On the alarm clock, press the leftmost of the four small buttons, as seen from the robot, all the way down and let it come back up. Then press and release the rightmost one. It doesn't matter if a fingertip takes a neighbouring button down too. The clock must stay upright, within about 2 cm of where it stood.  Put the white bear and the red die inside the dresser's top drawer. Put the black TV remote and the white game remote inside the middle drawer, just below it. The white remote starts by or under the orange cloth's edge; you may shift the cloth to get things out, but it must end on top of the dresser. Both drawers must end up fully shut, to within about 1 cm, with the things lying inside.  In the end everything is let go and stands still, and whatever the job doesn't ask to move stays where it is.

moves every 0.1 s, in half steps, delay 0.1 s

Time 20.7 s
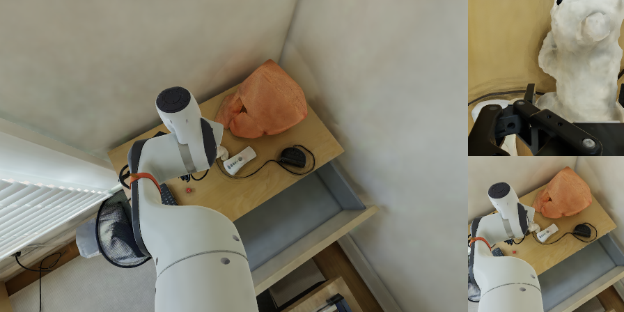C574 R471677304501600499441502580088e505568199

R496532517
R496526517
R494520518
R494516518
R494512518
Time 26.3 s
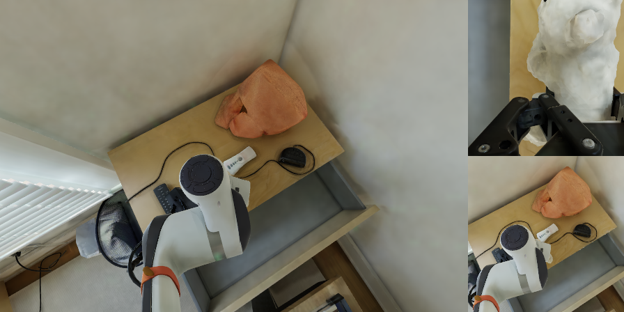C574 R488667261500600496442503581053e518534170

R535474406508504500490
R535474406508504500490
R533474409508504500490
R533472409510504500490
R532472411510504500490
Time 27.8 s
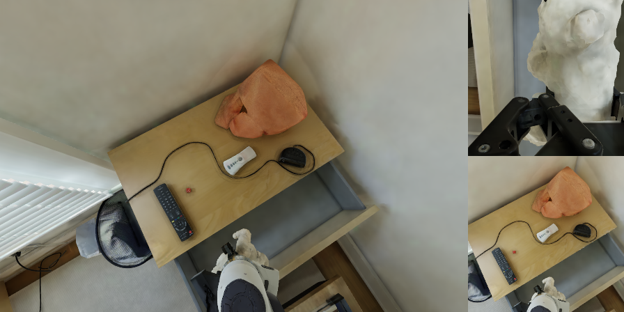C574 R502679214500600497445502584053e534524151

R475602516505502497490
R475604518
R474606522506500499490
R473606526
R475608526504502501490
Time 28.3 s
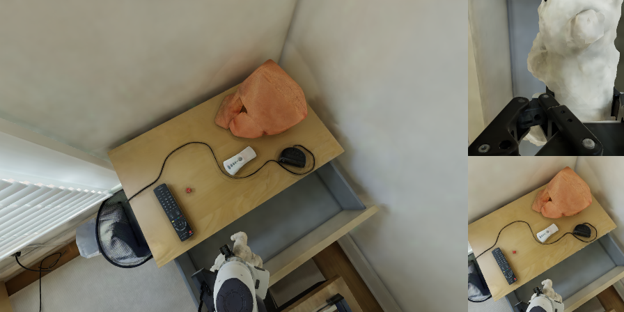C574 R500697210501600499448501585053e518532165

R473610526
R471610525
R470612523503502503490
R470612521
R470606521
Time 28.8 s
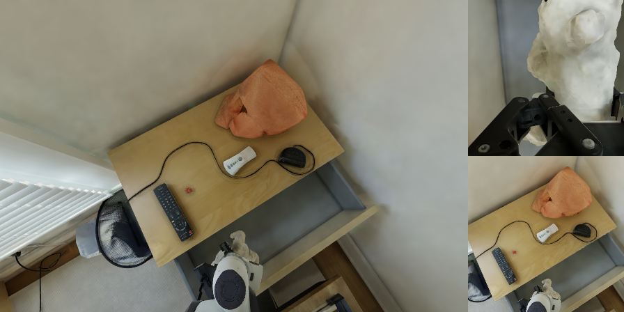C574 R499715210502600499449502586053e510546183

R470596521
R470584523
R470560523
R472548522503500505490
R472538522503500505490
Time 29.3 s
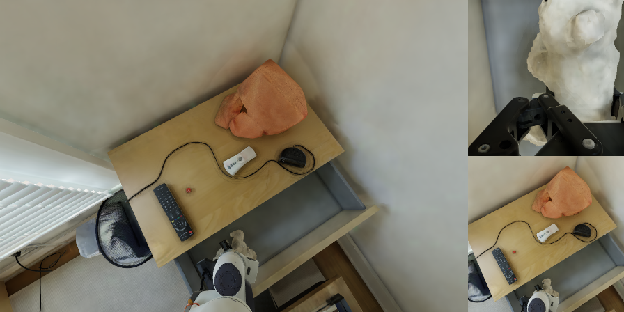C574 R498729210503600498449503586053e506560194

R472534522503500505490
R474530520503500505490
R474528520503500505490
R475528518503500505490
R475528518504500507490
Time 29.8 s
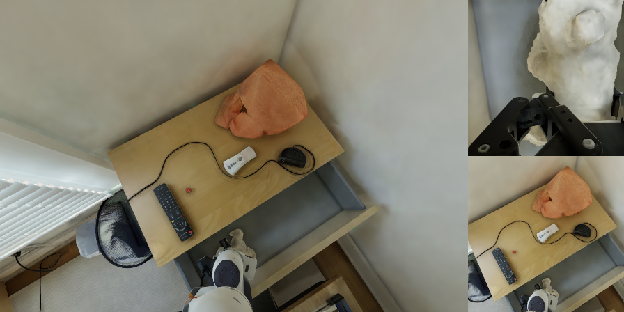C574 R498734210503600498449503586053e504565197

R475528518504500507490
R475522518504500507490
R475516518503500505490
R475510518503498505490
R475506518503498505490
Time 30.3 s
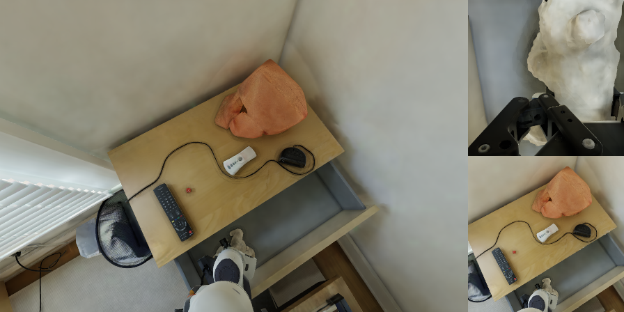C574 R498737210503600498450503586053e504569199

R475504518503498505490
R477504517503500505490
R481504514503500505490
R488504509
R495504503
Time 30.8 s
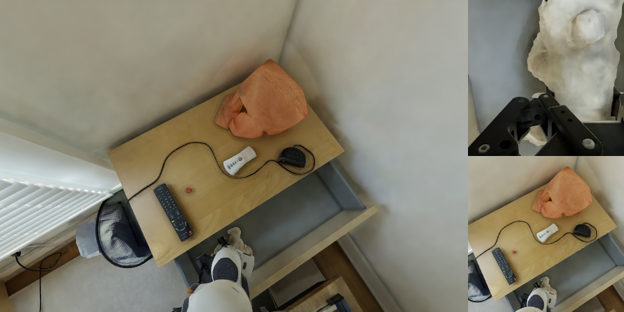C574 R495738212501600500449501586052e504569199

hold
hold
hold
hold
hold
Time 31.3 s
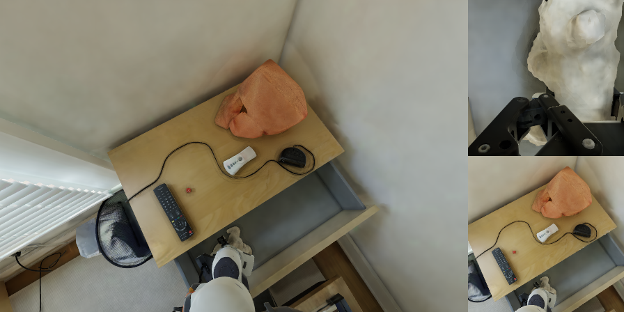C574 R495738212500600500449500586052e505570200

R500498500500500500536
R500498500500500500536
R500498500500500500536
R500498500500500500528
R500498500500500500519
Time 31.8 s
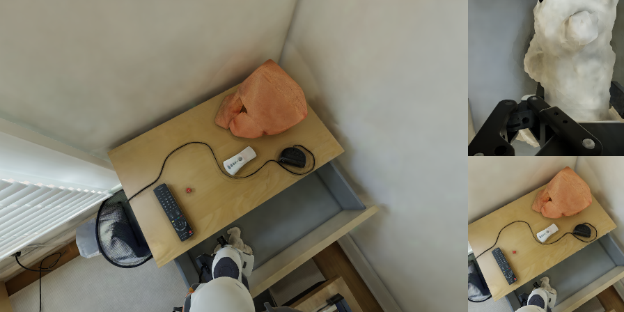C574 R495738212500600500449500586074e505570200

R500498500500500500509
R500498500
R500498500
R500498500
R500498500
R500498500
R502498500
R502500500
R500460500
R500420500
R502372498
R502334491
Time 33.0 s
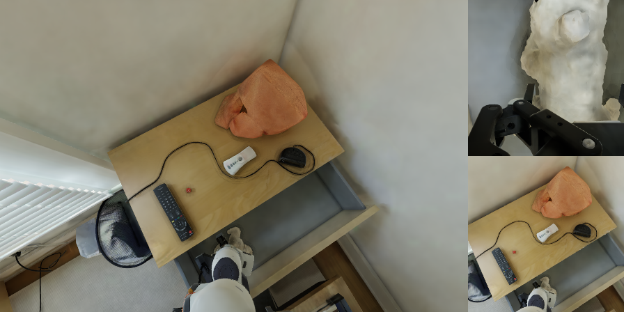C574 R494735214499600501449499586089e506566198

R505360487
R506348480
R505344476
R505330476497508497500
R497316476498514500500
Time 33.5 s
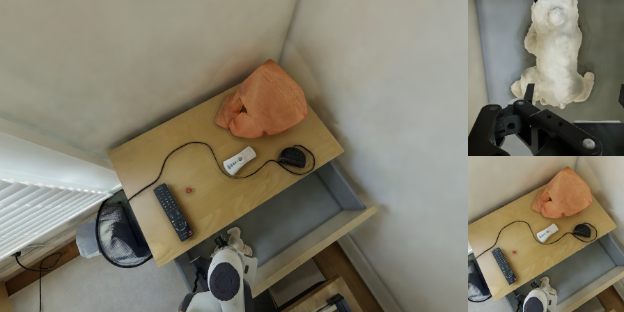C574 R495711216501600501448499585089e510545181

R490358472497512503500
R484358465495524505500
R491356467495534505500
R480350500495544503500
R462344525497550507500
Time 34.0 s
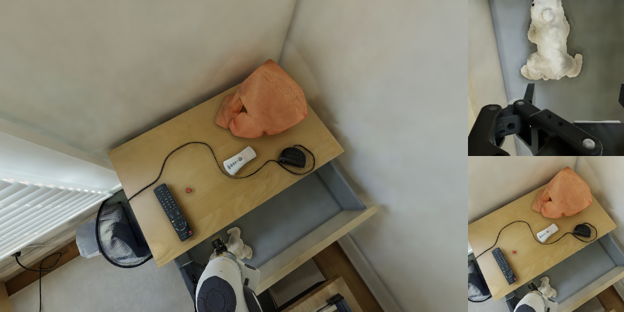C574 R495686216503600502457500591089e521528158

R449372546497544507460
R442408562497534505460
R444446573498526502460
R446474579496522499470
R440494583496520499481
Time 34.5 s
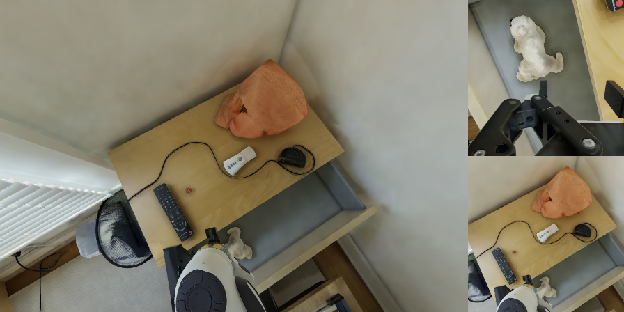C574 R487666226499600502479498598059e535524150

R435504586495516497490
R431512587495514497500
R429514587495512497500
R427514589495510497500
R427514589496510499500
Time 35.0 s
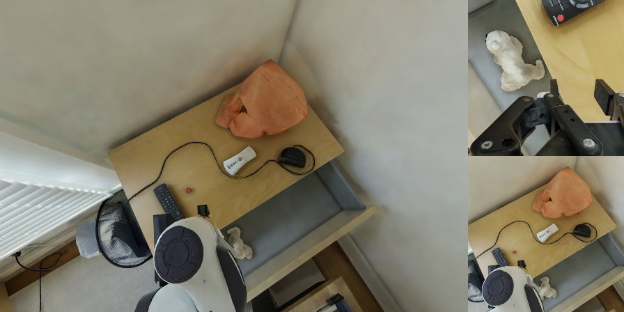C574 R479665241500600502490498599045e523527157

R427512589494510499500
R427512589494508499500
R428512591494508501500
R426512592494508501500
R440512564494506501500
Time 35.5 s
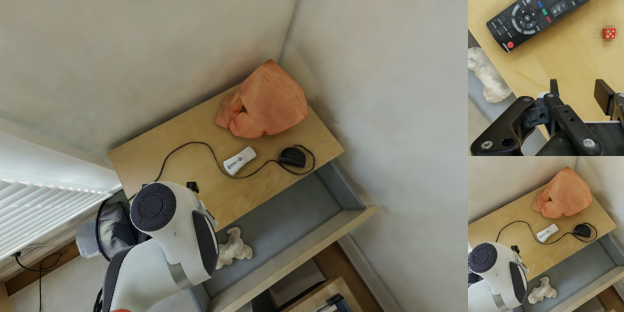C574 R470666257501600502498498600045e511535165

R443520557495506503500
R443526549495506503500
R444526545495506503500
R450522533495504503500
R454524524495504503500
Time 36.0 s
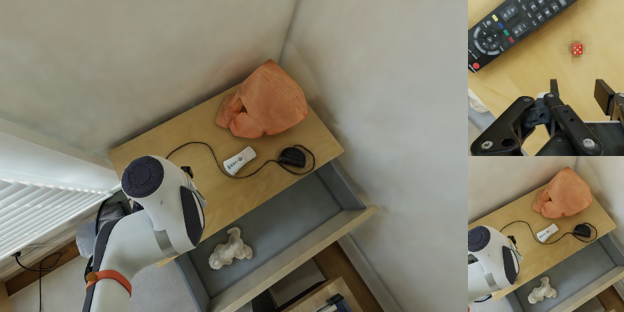C574 R464668268502600502501498600045e503542172

R457524518495504505500
R460524513495504505500
R461522510495504505500
R463520510495504505500
R463520508495502505500
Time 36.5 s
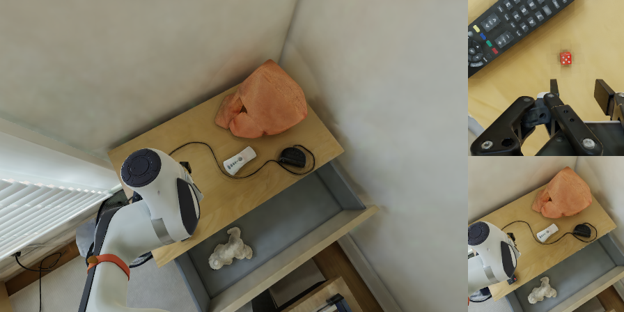C574 R462672272502600502503498600045e500546175

R463518508495502505500
R462518506495502505500
R464514504495502505500
R465510499495502505500
R469506497495502505500
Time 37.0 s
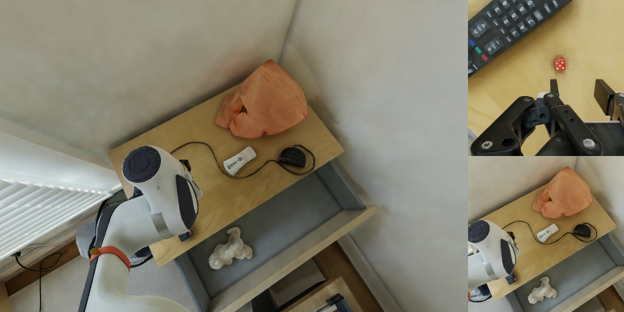C574 R461675274502600502503498600045e498549177

R468504495495502505500
R470502492495502505500
R470502492495502505500
R474502493495502505500
R483504498
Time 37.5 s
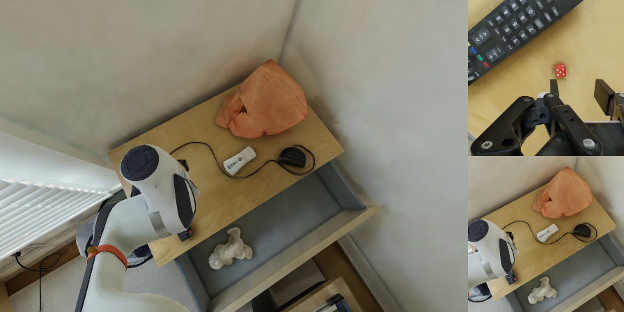C574 R459675274501600501504499600045e498550178

R494504499
hold
hold
hold
hold
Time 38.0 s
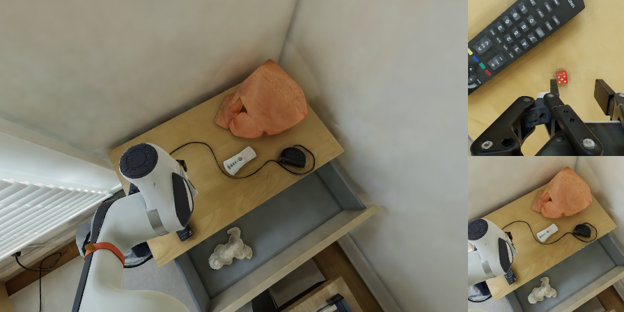C574 R457676274500600500505500600045e497551178

hold
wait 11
R502514491500492500500
R505528487500484500500
R506538482500482500500
R509544484502482500500
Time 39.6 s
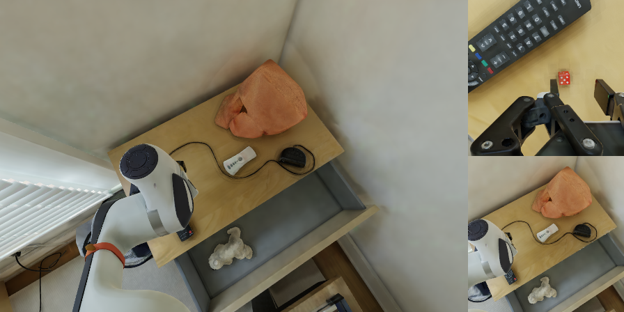C574 R457677272500600499500501600045e497551178

R508538492504486499500
R508536498504492499500
R505532503
R505532505
R504534507
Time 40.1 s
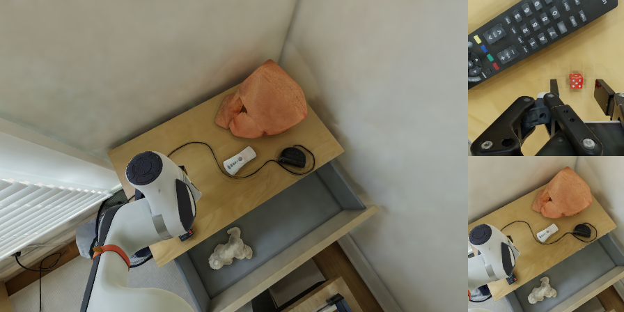C574 R458682270500600498493502600045e497551179

R504534507
R504532507
R504526507
R502520508
R502516508
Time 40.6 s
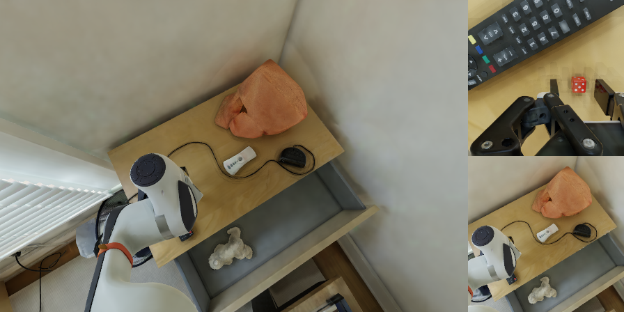C574 R458685270501600498492502600045e496553180

R502514508
R502512508
R502512508
R501512506
R501510504
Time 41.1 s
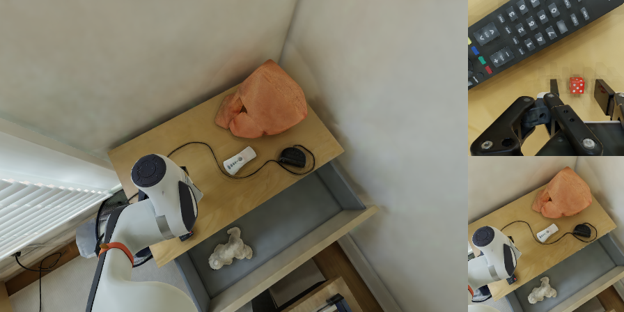C574 R458686270500600499493501600045e496553180

R500506502
hold
hold
hold
hold
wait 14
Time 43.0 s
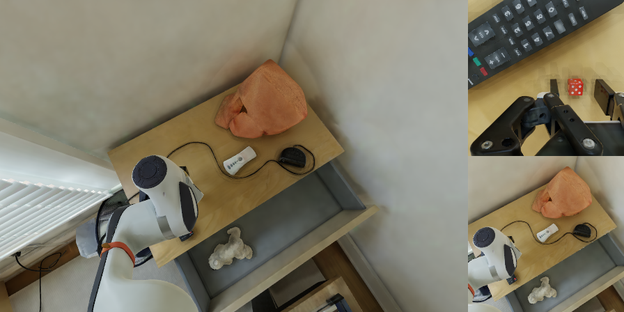C574 R458687271500600500493500600045e495554180

hold
R502500498500500500460
R502500498500500500460
R502500498500500500460
R502500498500500500469
R502500498500500500479
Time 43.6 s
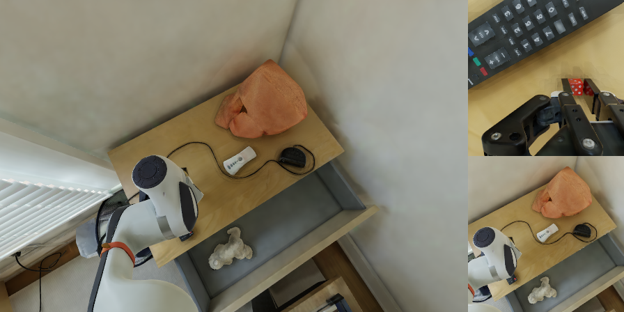C574 R458687271500600500492500600017e496554180

R502500498500500500486
R502500498500500500486
R502500498500500500486
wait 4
R508462492500498500490
R515424484500496500490
R534412470500494500490
R558412455499492496490
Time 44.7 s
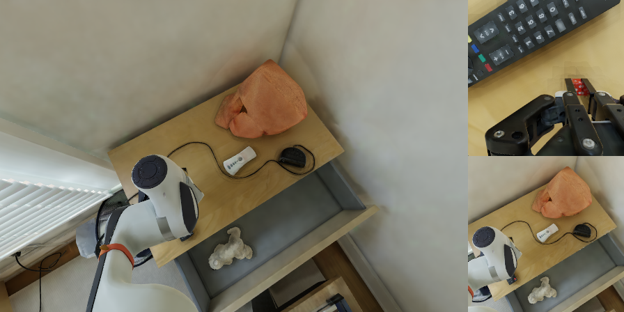C574 R459683270499600500492500600014e497551179

R577438442501492494490
R590464433500492492490
R592484433500492492490
R593492439503492493490
R590492444505492495490
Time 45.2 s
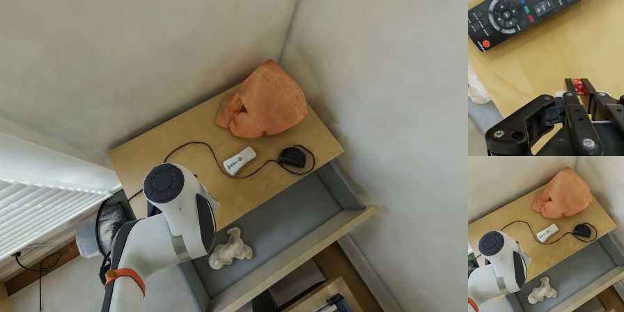C574 R472673261500600498488501599014e506540171

R589488446507490494490
R587484446507490494490
R587482446505492495490
R585482447505492497490
R585482449505492497490
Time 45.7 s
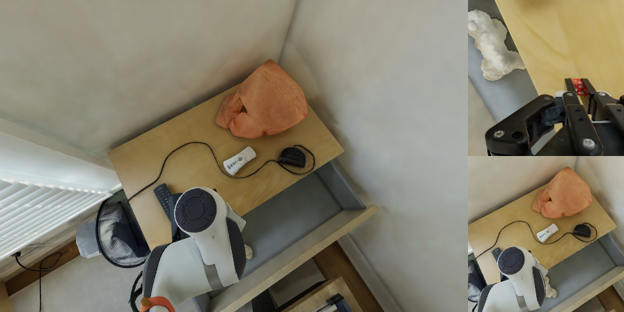C574 R488673251503600499484501599014e516533165

R584482451505492497490
R582482452505492497490
R582482454506492499490
R582482455508492498490
R583488457508494498490
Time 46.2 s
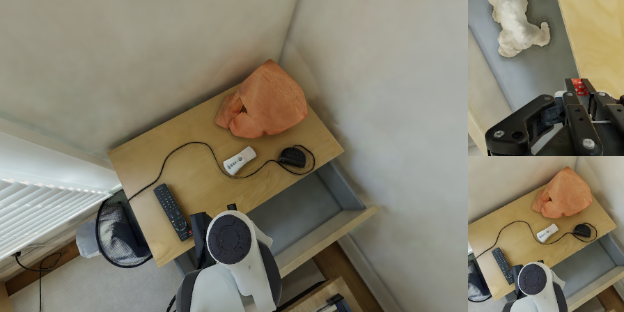C574 R504673240505600500479501598014e527527159

R586492461508494498490
R583508470506496501490
R583520478506494501490
R578540491504490501490
R575554504504484501490
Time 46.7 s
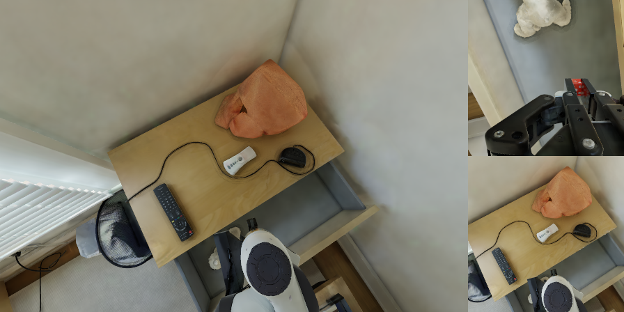C574 R519675231505600501474500596014e536525155

R564568521502484502490
R561582534502482498490
R557592545501482494490
R554600550500482492490
R549604555501482494490
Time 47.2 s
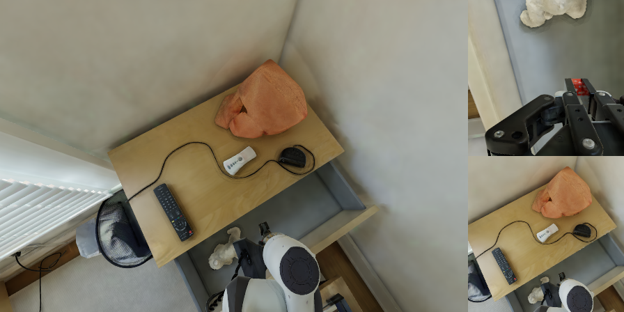C574 R528687229500600501464499593014e530528163

R545608556499484496490
R543608556500484498490
R539610555498484498490
R534612552498484500490
R529616549498486500490
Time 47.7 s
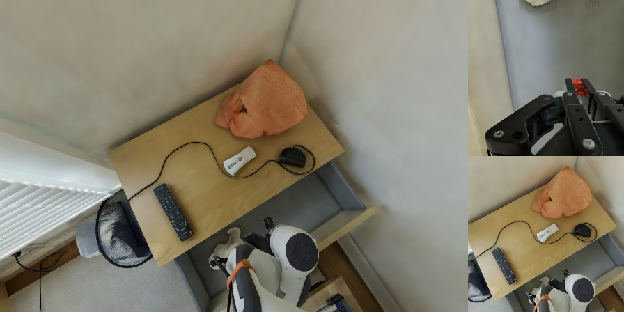C574 R536703233500600500454500589014e526539182

R524618546500490500490
R521622542
R517624539
R512624536
R509598533
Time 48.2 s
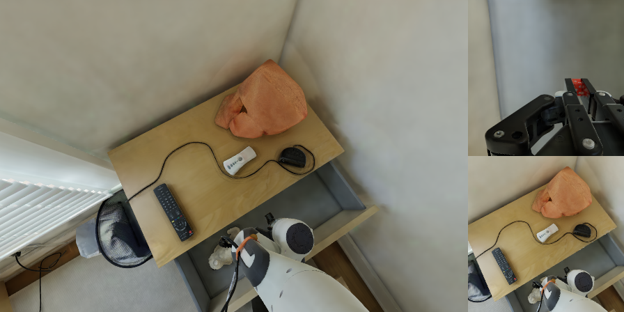C574 R540720236500600499448501586014e531553197

R506592529
R506582529
R506576527
R506566525
R507562523
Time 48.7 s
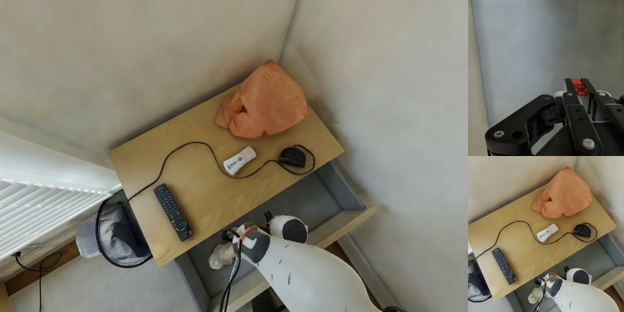C574 R541732237500600499448501586014e534564206

R507556521
R507552521
R506548519
R506546519
R504544520
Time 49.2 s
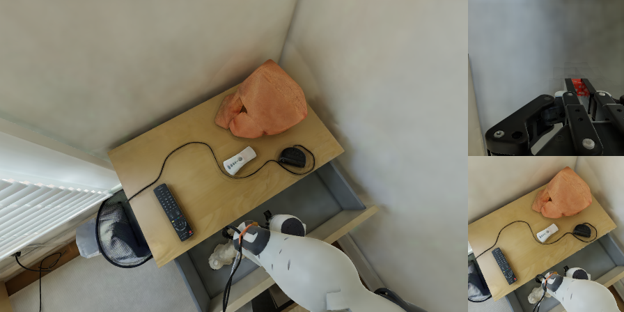C574 R541738238500600499449501586014e536570209

R504544518
R504540518
R505534515
R505530515
R505526515
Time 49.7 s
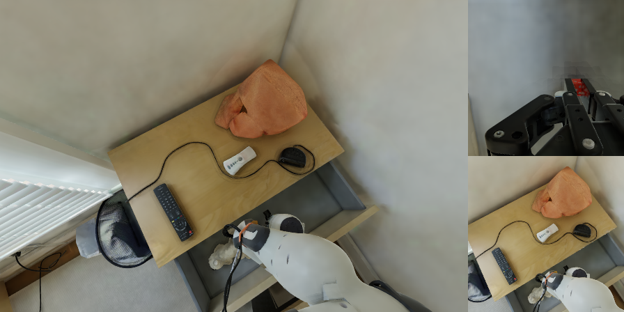C574 R542741238500600499449501586014e536573210

R505524515
R503522514
R503522512
R502516508
R501510504
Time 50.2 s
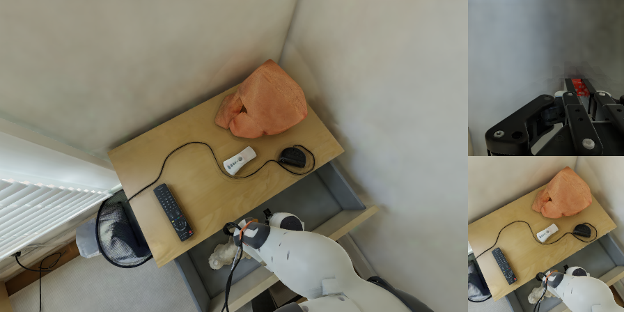C574 R542743240500600500449500586014e537575211

R500504502
R500504502
R500504502500500500526
R500504502500500500526
R500504502500500500526
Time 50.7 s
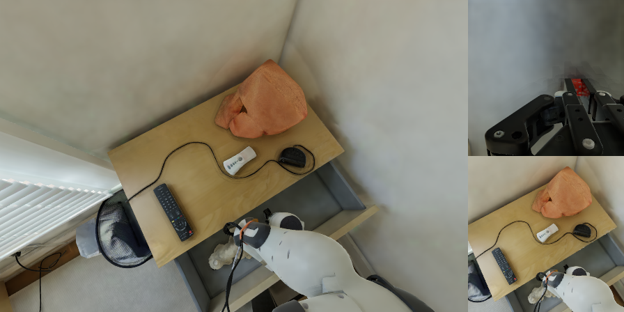C574 R542743240500600500449500586019e537576211

R500502500500500500516
R500498498500502500507
R500494498
R500492498
R500492498
R498494498
R498494498
R498494498
R500494498
R504454501502500498500
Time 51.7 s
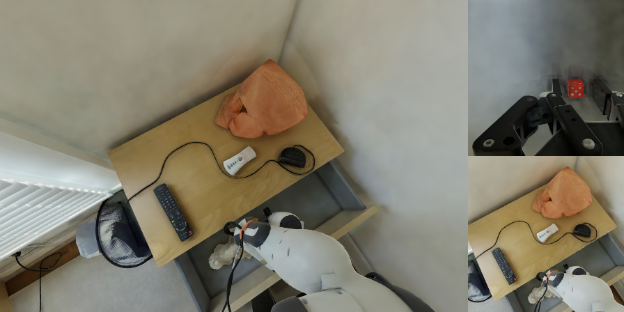C574 R542745241500600500449500586040e537576211

R509414502503500493500
R513368503506500489500
R515336501505500487500
R509318494505500487500
R504312489505502487500
